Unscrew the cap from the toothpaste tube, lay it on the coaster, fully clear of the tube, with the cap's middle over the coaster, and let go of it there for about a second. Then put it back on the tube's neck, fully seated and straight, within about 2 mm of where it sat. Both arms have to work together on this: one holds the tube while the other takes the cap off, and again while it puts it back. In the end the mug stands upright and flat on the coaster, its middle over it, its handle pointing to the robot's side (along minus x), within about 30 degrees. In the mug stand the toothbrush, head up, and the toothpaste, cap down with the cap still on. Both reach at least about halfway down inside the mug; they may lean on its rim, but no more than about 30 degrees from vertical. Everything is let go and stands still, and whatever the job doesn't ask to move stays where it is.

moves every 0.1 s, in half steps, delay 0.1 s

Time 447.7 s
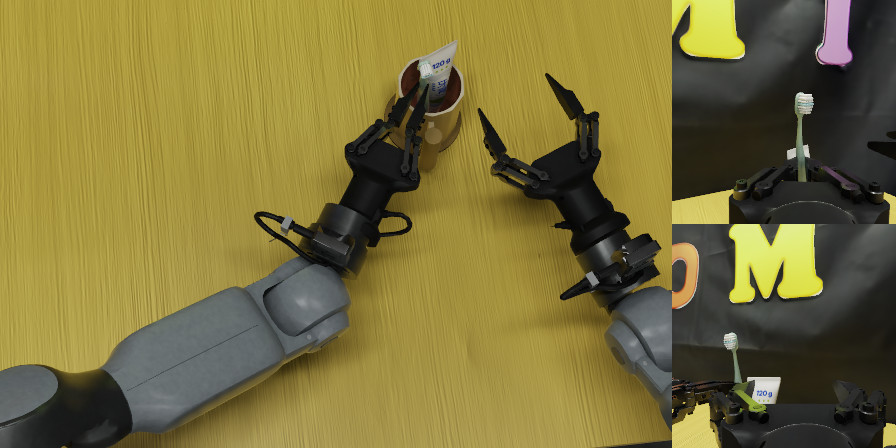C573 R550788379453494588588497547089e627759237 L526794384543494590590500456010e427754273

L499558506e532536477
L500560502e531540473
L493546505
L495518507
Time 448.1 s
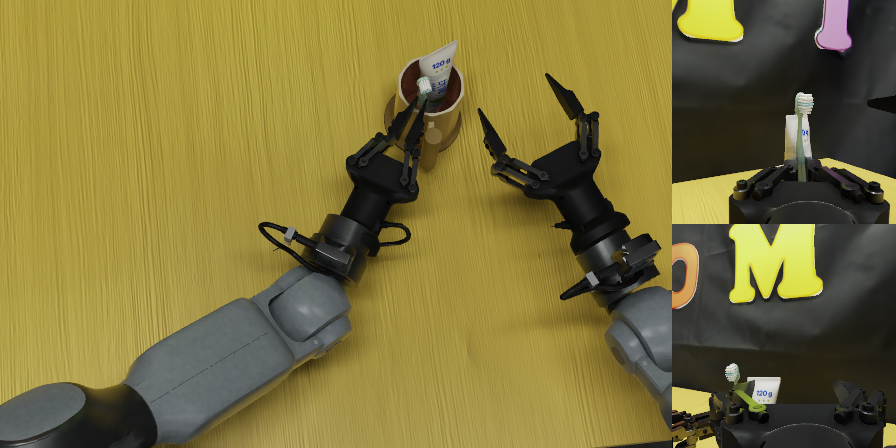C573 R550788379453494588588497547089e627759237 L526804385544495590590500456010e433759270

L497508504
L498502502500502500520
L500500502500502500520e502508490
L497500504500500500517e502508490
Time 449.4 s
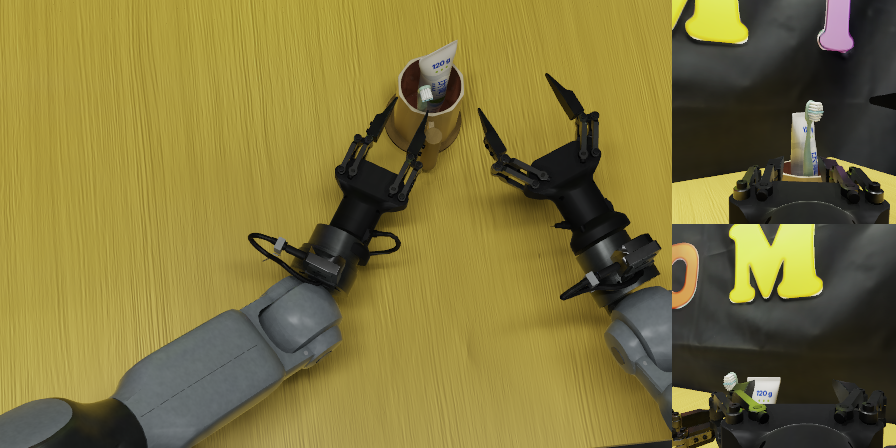C573 R550788379453494588588497547089e627759237 L522804380543494590590501457050e429761266

L481464440500502498529e448508447
L468446424500500498518
L465446429500500500508
L483448441
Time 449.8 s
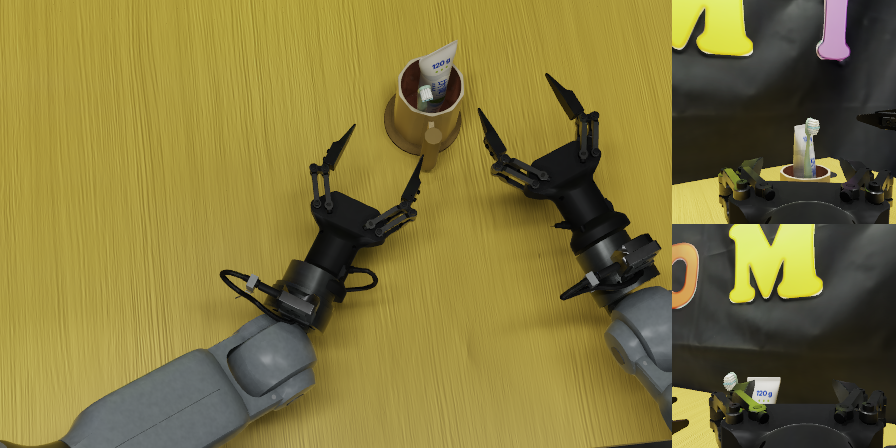C573 R550788379453494588588497547089e627759237 L516797368543495590590501457088e416760257

L494470463
L497490483e491504482
L501498494e500508488
hold
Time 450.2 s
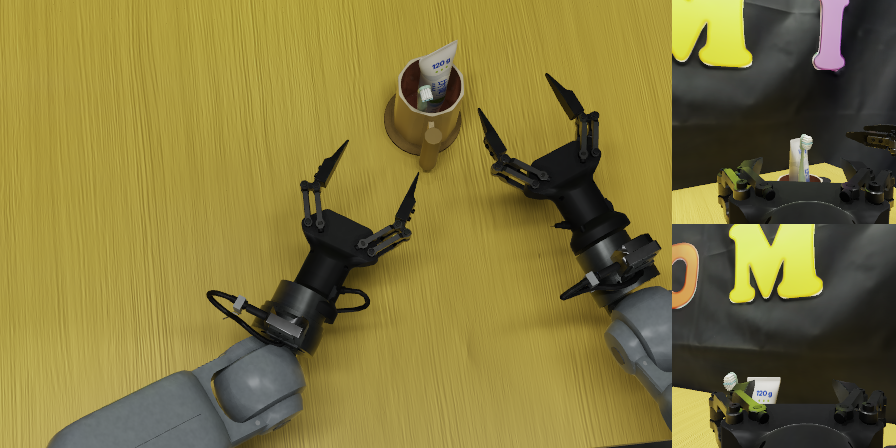C573 R550788379453494588588497547089e627759237 L514792362544495590590500456088e410758252

hold
hold
hold
hold
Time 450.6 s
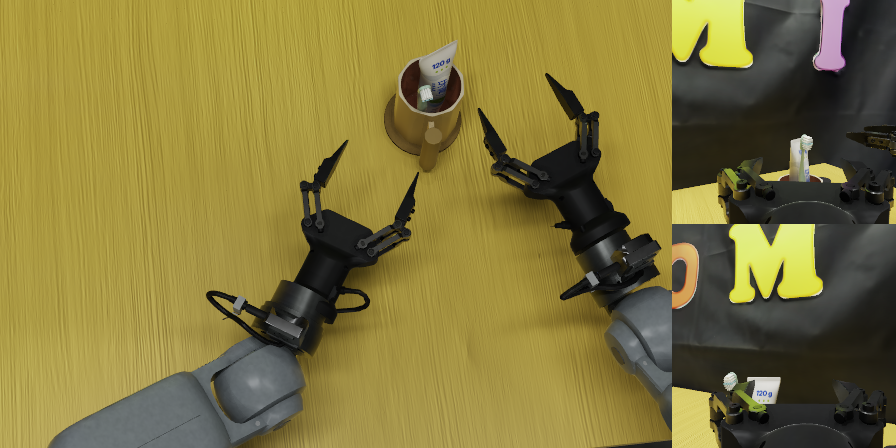C573 R550788379453494588588497547089e627759237 L514792362544495590590500456088e410758252

hold
hold
hold
hold
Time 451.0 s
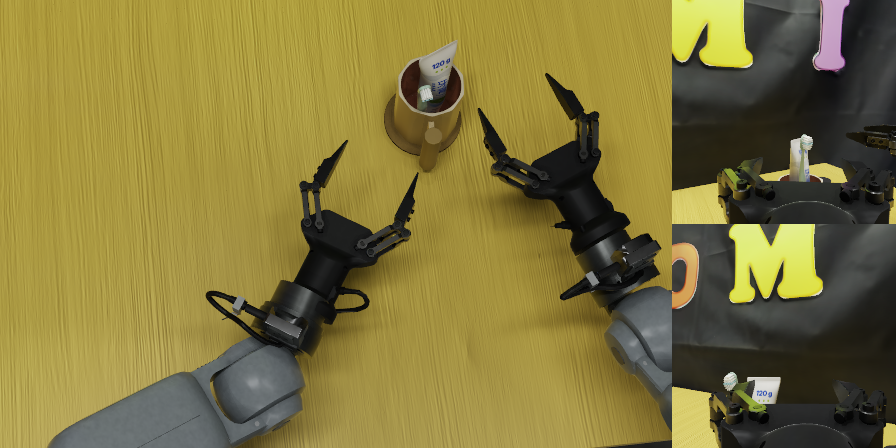C573 R550788379453494588588497547089e627759237 L514792362544495590590500456088e410758252

hold
hold
hold
hold
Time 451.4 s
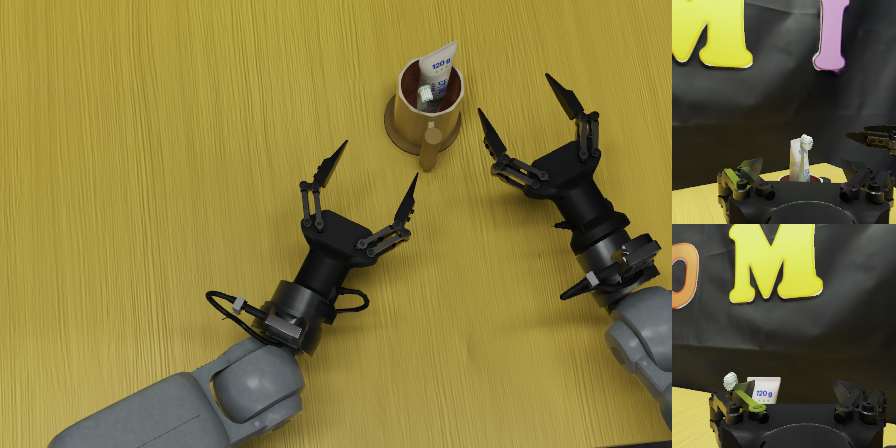C573 R550788379453494588588497547089e627759237 L514792362544495590590500456088e410758252

done
